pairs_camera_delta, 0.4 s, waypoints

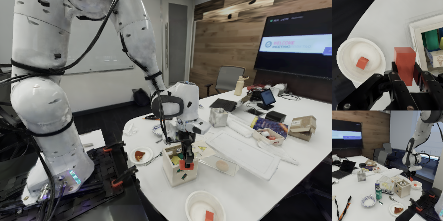R 89 228 583, 3 95 30, -8 -30 95, 29. Camera 649, 0 -90 -44

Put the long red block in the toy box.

position x=-21 y=-27 z=+45 rotation rx=-4.6 ry=-10.8 rz=-6.9 grip=-29
